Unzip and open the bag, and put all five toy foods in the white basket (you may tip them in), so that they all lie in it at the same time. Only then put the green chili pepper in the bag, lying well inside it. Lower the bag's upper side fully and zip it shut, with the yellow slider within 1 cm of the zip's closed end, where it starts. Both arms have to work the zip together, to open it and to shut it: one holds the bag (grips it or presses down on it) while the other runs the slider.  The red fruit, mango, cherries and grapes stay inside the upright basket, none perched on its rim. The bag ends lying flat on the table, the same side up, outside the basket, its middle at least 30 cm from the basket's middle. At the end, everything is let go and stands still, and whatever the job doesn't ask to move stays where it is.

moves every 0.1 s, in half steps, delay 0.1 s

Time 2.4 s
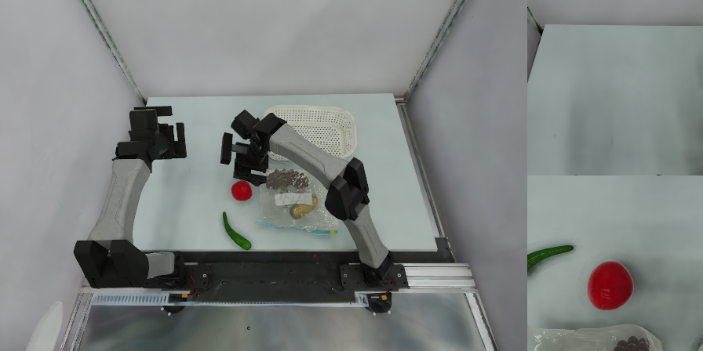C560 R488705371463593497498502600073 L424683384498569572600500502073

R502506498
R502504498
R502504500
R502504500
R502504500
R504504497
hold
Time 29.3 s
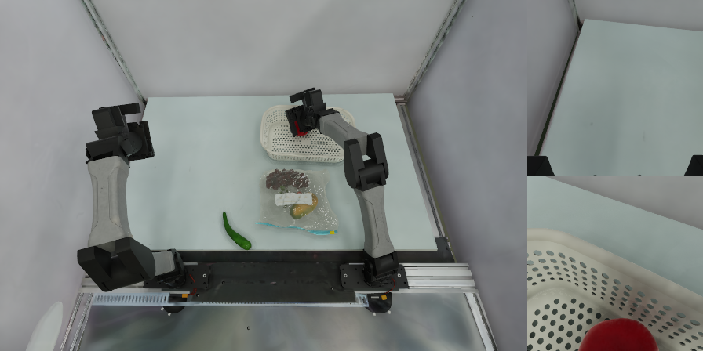C560 R528730442467570563590503544075 L406677379490571570599499515038

R498492500
R498468500
R498444500
R496404503
R492356518511498502500
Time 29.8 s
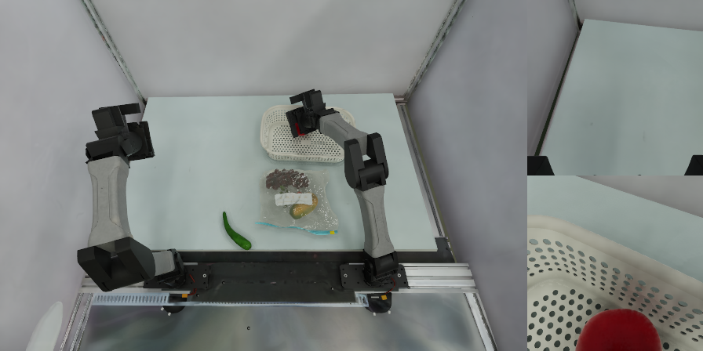C560 R530730439469575558590504544075 L406677379490571570599499515038

R488362529517498505500
R489352525520498506500
R492354510513498503500
R483368479509496502500
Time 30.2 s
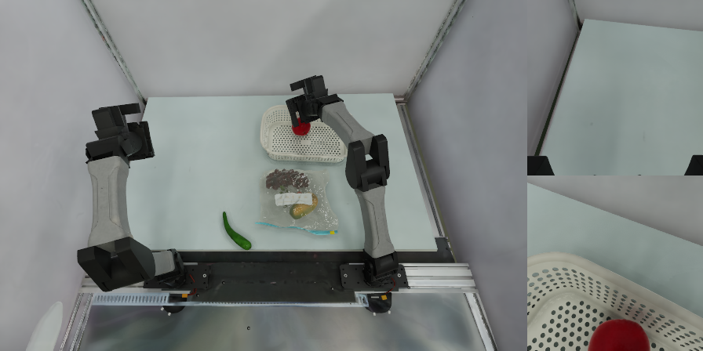C560 R529715441468574560590503544075 L406677379490571570599499515038

R469376460513494503500
R465414432506492501495
R455444413502490500495
R452470406498488498500
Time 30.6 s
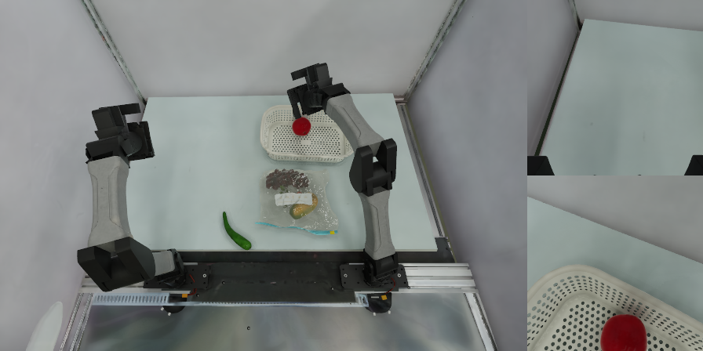C560 R527698433467571562589502546068 L406677379490571570599499515038

R463486430498492498500
R468492433500494498500
R469490429502494500500
R463486414500492498500
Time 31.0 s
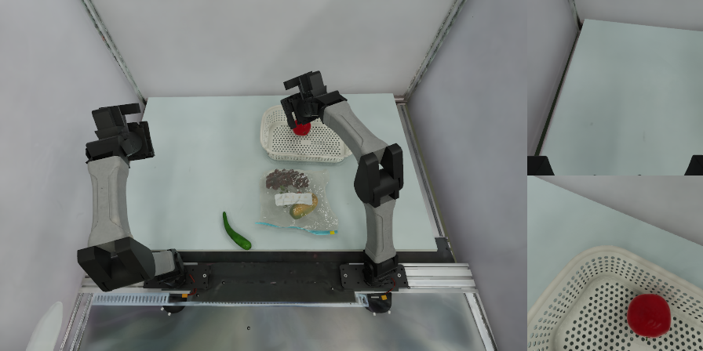C560 R523699421466573559587502549069 L406677379490571570599499515038

R463478432502492500500
R463480432502492502496
R468490427502494500500
R468498417498494498500
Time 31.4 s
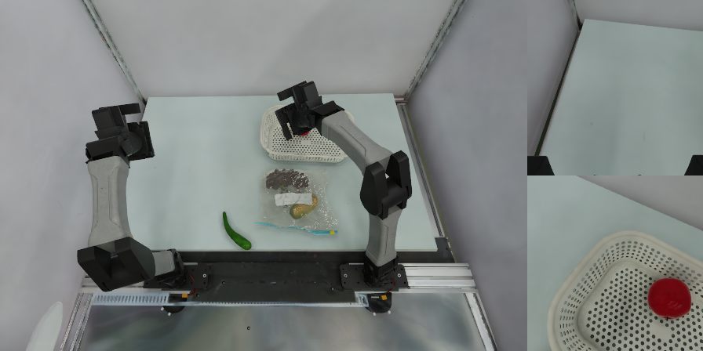C560 R518698411464574557586501552065 L406677379490571570599499515038

R461498414500492498500
R460496416500492500500
R464498416500492500500
R473496438
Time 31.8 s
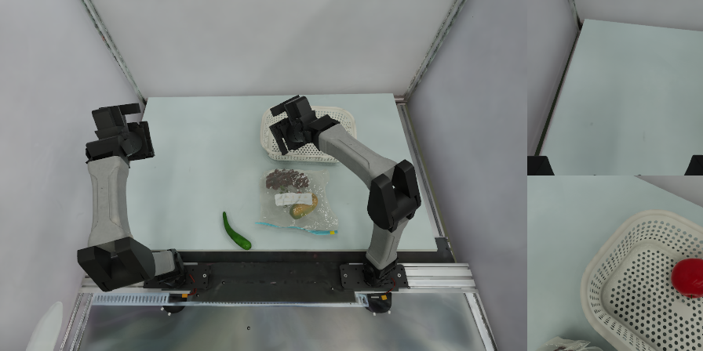C560 R514699397463575554583501555064 L406677379490571570599499515038

R473498438500496500496
R471500432500496500500
R466504417500492498500
R470498437500494500500
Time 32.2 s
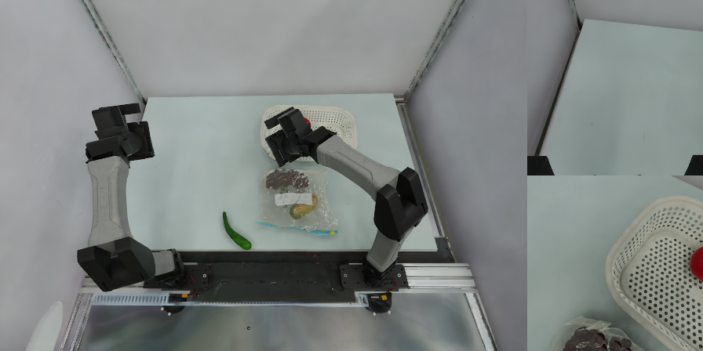C560 R509701384462577552581501558058 L406677379490571570599499515038

R473498438500494500500
R473500432
R468504417500494500500
R472500434
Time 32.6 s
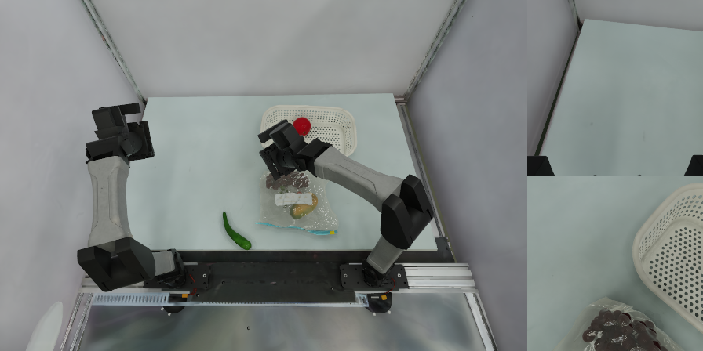C560 R506702375462577550580500561058 L406677379490571570599499515038

R475500438500496500496
R474504434500496500500
R468506417498494498500
R476504434
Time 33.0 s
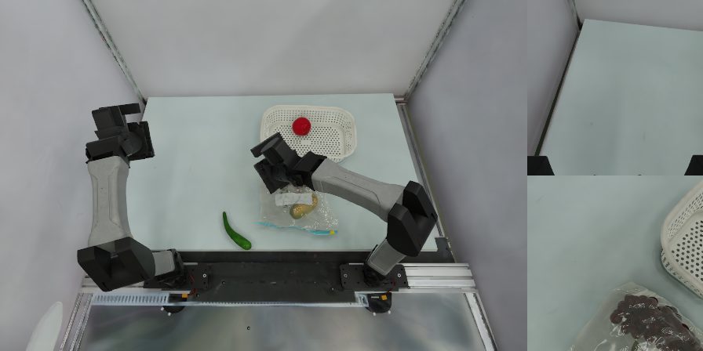C560 R501703364460578549577500563052 L406677379490571570599499515038

R478504435498496500500
R481510430498496498500
R476514415497494496500
R471516410495494497496
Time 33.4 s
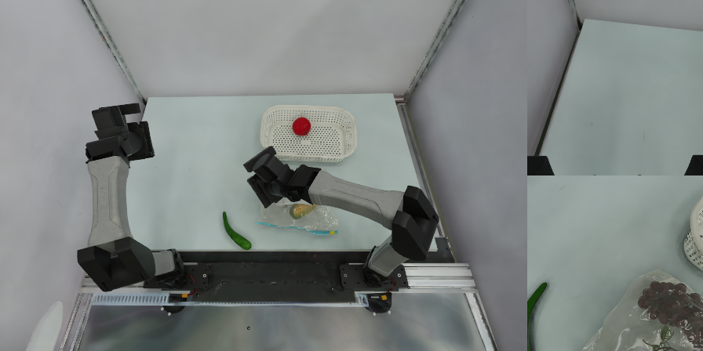C560 R496705352458578546574500567053 L406677379490571570599499515038

R475518411495496497500
R476518415498496498500
R485516438
R485520438497498496500
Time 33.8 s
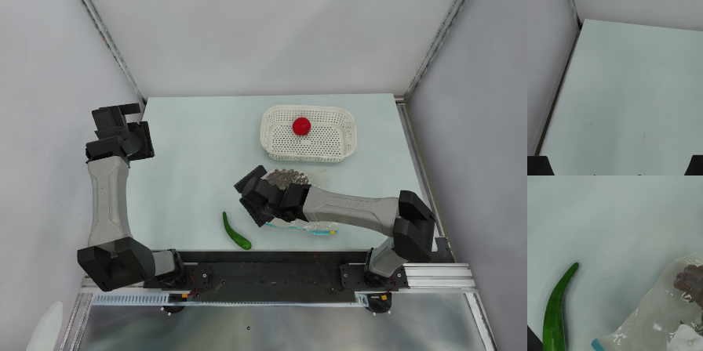C560 R492708338457580543572501570048 L406677379490571570599499515038

R482524434
R478530423497496496500
R482534432497496495500
R484538444496498493496
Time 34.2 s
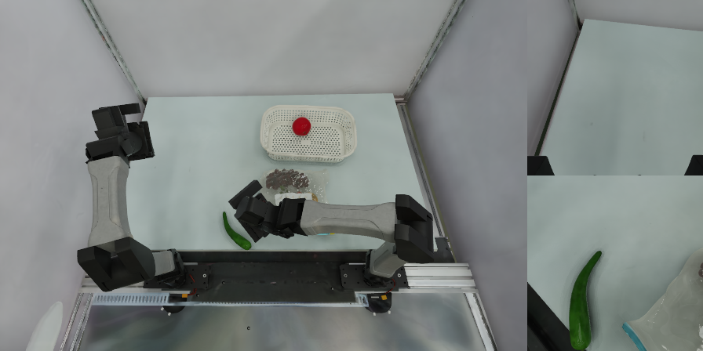C560 R489709329456579542570502571048 L406677379490571570599499515038

R486540454496498493500
R487540456498498492500
R490536461498498492500
R491534465498498492500
